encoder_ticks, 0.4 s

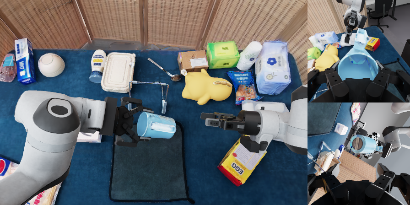R joints -26 17 5 -134 70 84 44, 446 -152 231, 1 100 -5, -49 5 87, 85. L joints -29 -14 20 -153 -77 124 100, 403 22 245, 9 -87 -48, -98 0 -19, 70. Camera 235 -4 841, 38 3 -93, 10 -99 1
1755,2240,2107,525,2845,3002,2545,85,1724,1894,2276,312,1169,3463,3190,70

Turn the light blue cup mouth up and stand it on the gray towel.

1790,2156,2080,554,2770,3218,2662,85,1696,1902,2149,330,1313,3675,2933,30
